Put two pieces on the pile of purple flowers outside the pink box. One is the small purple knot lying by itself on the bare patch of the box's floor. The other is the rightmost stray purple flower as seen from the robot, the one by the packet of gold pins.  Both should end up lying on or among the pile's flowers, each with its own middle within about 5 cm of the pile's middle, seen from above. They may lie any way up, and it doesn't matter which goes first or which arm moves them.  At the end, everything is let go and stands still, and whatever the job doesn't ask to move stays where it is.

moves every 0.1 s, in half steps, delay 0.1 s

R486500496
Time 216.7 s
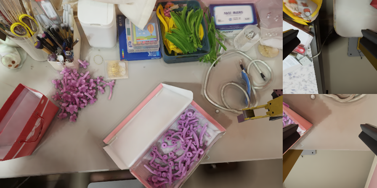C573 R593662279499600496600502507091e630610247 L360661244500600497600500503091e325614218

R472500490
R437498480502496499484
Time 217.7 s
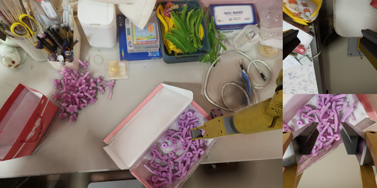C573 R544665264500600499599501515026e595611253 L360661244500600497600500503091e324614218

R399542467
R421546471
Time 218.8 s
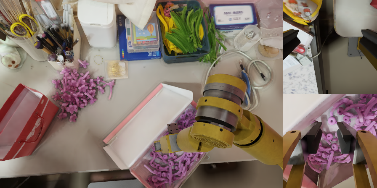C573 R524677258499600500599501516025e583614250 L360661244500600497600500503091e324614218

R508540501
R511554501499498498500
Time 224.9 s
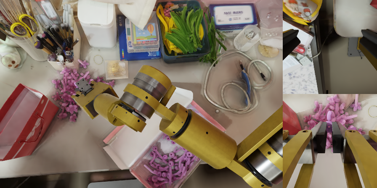C573 R449668305455580540573507568008e555603245 L360661244500600497600500503091e324614218

R475546508
R486538502
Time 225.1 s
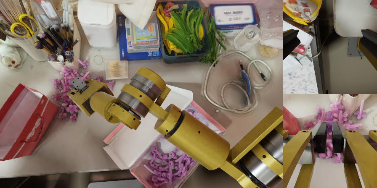C573 R445672307453578541571506570008e553603243 L360661244500600497600500503091e324614218

R496526495
R497512497
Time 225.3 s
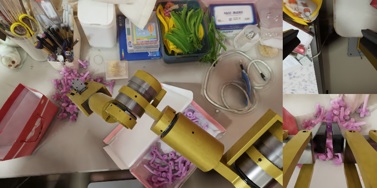C573 R444675307453579540572507570008e551603242 L360661244500600497600500503091e324614218

R499504498
hold
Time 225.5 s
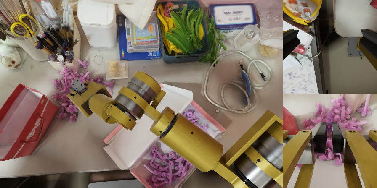C573 R444676307453579540571507570008e551604242 L360661244500600497600500503091e324614218

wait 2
R500500500500498500512
R500500500500498500512
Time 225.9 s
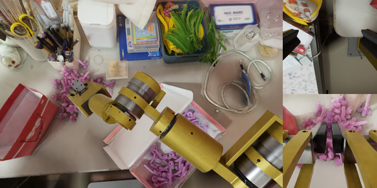C573 R444676307453579540571507570010e551604241 L360661244500600497600500503091e324614218

R500500500500500500509
hold
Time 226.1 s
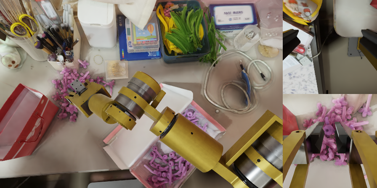C573 R444676307453579540571506570019e551604241 L360661244500600497600500503091e324614218

hold
hold
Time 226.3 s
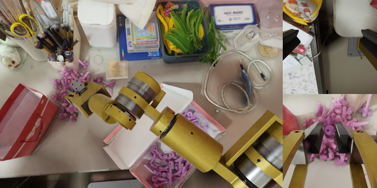C573 R444676307453579540571506570020e551604241 L360661244500600497600500503091e324614218

hold
R503486497
R509472495
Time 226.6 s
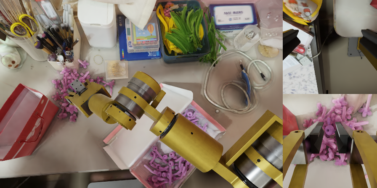C573 R444675306453579540571507571020e551604242 L360661244500600497600500503091e324614218

R533462489502516499500
R556462485503532497500
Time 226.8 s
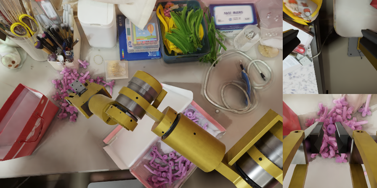C573 R446673305454579541573507568020e552604242 L360661244500600497600500503091e324614218

R575478479503544495500
R588494476503554495500
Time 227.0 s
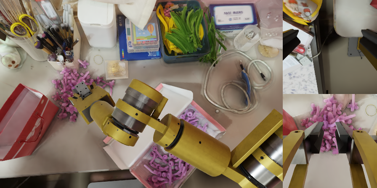C573 R453669304462579548582506556020e554605243 L360661244500600497600500503091e324614218

R591502476503556495500
R581502471502556493500
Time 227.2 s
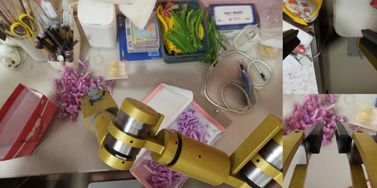C573 R464669302476580555593503537020e553606241 L360661244500600497600500503091e324614218

R560520490500542494500
R534538508500526497500
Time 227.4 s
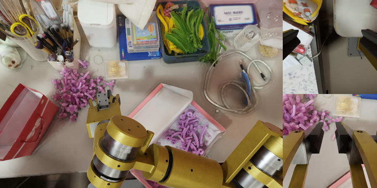C573 R472670300488580559598501518020e549607239 L360661244500600497600500503091e324614218

R521552527500514497500
R501556531
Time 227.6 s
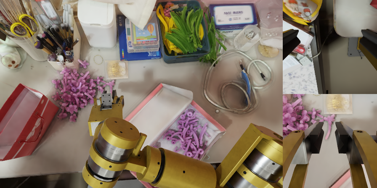C573 R476674303494579560600500509020e548607237 L360661244500600497600500503091e324614218

R498540525
R502526514
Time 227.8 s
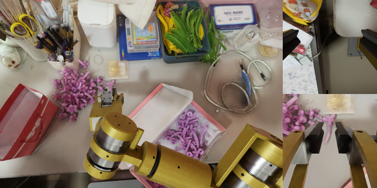C573 R476681307496580560600500508020e547607236 L360661244500600497600500503091e324614218

R500512506
R500504500
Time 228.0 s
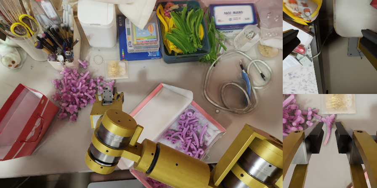C573 R476682307495580560600500508020e546607236 L360661244500600497600500503091e324614218

hold
hold
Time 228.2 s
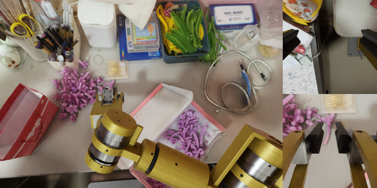C573 R476682307495580560600500508020e546607236 L360661244500600497600500503091e324614218

hold
R499510508
R498518515
R496532520498500501500
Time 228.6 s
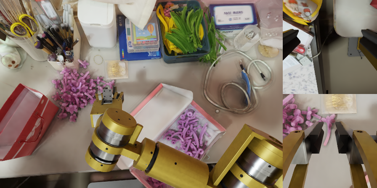C573 R476683309495580560600500508020e546607235 L360661244500600497600500503091e324614218

R494542524
R499534514
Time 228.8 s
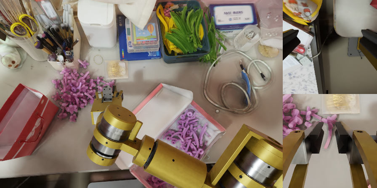C573 R475687311494580560600501508020e545607235 L360661244500600497600500503091e324614218

R500522503
R498510501
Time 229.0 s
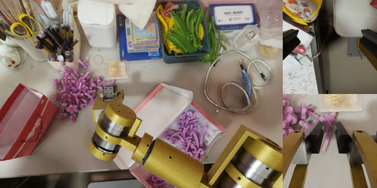C573 R475691312495580560600501508020e544606234 L360661244500600497600500503091e324614218

hold
hold
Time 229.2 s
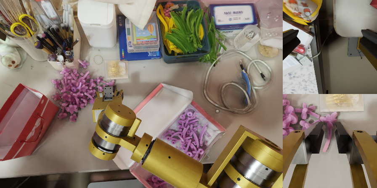C573 R475691312495580560600500508020e544606234 L360661244500600497600500503091e324614218

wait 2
R501502502
hold
R501504502
R500504500
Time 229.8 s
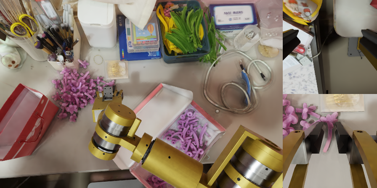C573 R475691313495580560600501508020e543606234 L360661244500600497600500503091e324614218

R500504500
R500504500
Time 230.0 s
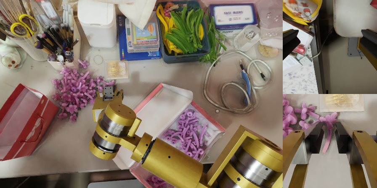C573 R475691313495580560600500508020e543606234 L360661244500600497600500503091e324614218

R500506500
R500504500
